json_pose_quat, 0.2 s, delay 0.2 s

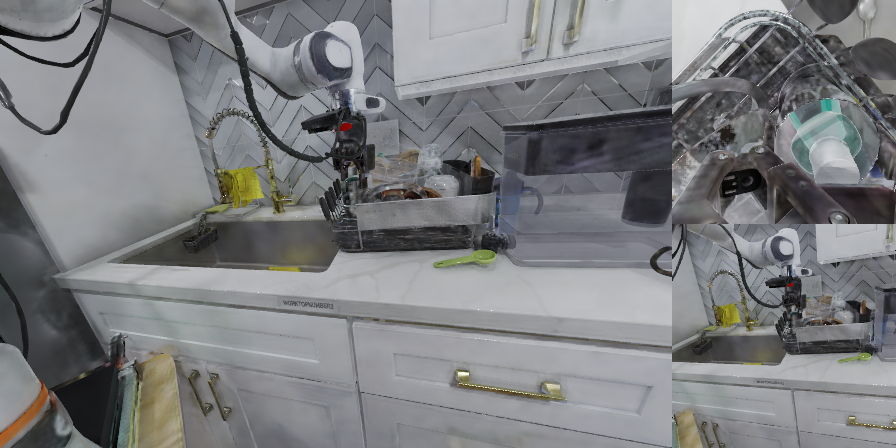R 640 98 150, -3 -1 -100, 0 100 -1, 70. Camera 238 -394 273, 53 78 -33, 80 -59 -12
{"arm": {"position": [0.640, 0.098, 0.150], "rotation": [0.015, -0.001, -1.000, 0.003], "gripper": 0.070}}

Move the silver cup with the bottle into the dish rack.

{"arm": {"position": [0.640, 0.094, 0.146], "rotation": [0.003, -0.002, -1.000, 0.001], "gripper": 0.087}}
